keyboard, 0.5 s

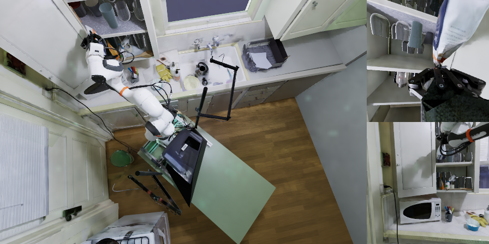R -554 842 786, -32 8 94, -93 17 -33, 8. Camera 1689, 0 96 27, 100 0 0

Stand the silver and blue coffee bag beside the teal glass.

> a5 f3 w65 i12 e1 j3 x8
